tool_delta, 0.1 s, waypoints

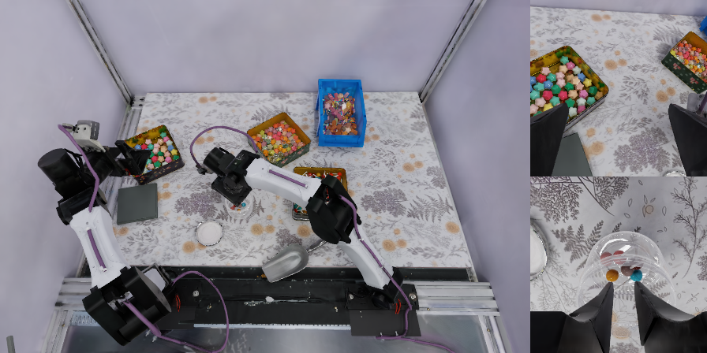R -104 908 435, -27 95 18, 57 1 82, 21. L -367 691 480, 30 21 93, 93 -26 -25, 98. Camera 960, -1 87 50, 100 2 0

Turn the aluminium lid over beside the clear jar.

R512499465500500500499 L501501500501499500500
